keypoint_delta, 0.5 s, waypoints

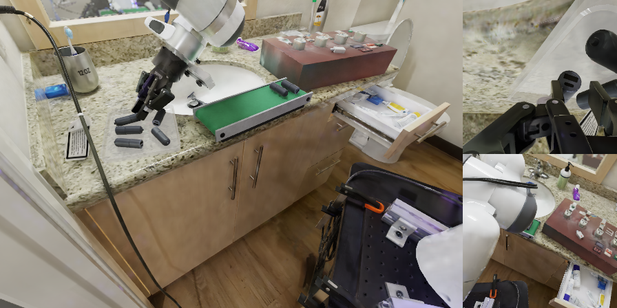R -212 325 469, -56 70 -44, 61 -1 -79, 28. Camera 354, 3 70 71, 100 -4 0

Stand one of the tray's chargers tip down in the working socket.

R495507503496501510500502502
